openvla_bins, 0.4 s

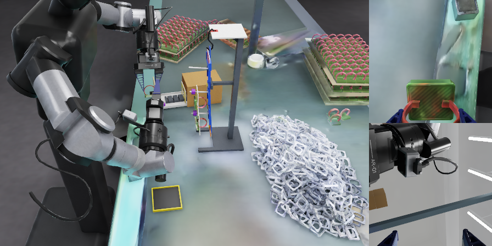R -93 -123 1110, -5 -88 48, 5 -48 -87, 57. L -140 -137 1314, 5 100 7, -98 6 -18, 49. Camera 962, -1 -78 -63

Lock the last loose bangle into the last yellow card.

128 128 128 128 128 128 142 137 119 94 101 133 128 85
